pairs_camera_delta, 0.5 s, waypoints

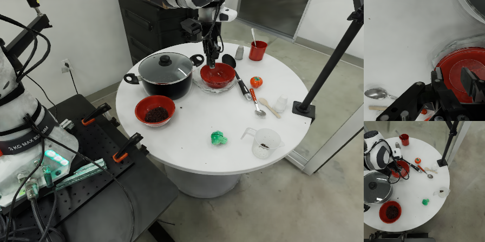R 121 -238 790, 8 78 63, -27 -59 76, 31. Camera 594, -4 -65 -75

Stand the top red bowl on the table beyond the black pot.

position x=+56 y=+19 z=+18 rotation rx=-2.5 ry=+0.5 rz=-0.5 grip=-7
